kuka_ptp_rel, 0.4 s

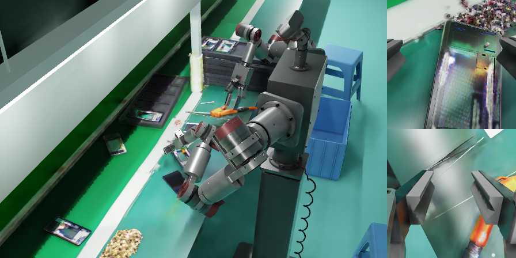R joints 137 -39 -96 -123 91 115 4, 276 -294 102, 18 38 -91, 91 -42 0, 39. L joints 51 87 -28 -101 -7 78 -56, 423 42 46, 52 -48 -71, -56 -81 13, 81. Camera -254 1518 1251, 31 -77 -56, -93 -37 0

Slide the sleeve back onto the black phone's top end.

R: GRIP(39.7)
L: PTP_REL {A1 0.66, A2 1.28, A3 1.21, A4 0.43, A5 1.72, A6 0.28, A7 -1.02}
L: GRIP(82.2)
